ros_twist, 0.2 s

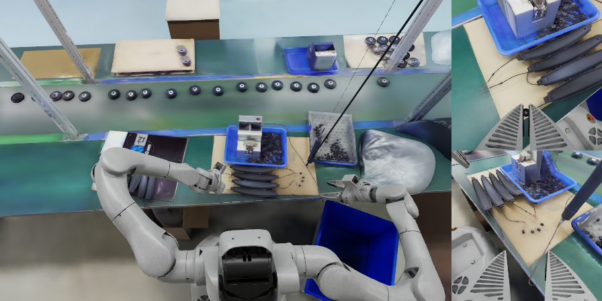R 364 -428 100, 40 49 -77, 77 -64 0, 69. L 422 68 76, 31 -20 -93, -54 -84 0, 9. Camera -95 39 1341, 49 0 -87, -4 -100 -2

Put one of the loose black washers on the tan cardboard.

right_twist: {linear: {x: 0.000, y: 0.000, z: 0.000}, angular: {x: 0.00, y: 0.00, z: 0.00}}
right_gripper: {position: 0.070}
left_twist: {linear: {x: -0.019, y: 0.031, z: -0.047}, angular: {x: 0.01, y: -0.01, z: -0.03}}
left_gripper: {position: 0.007}
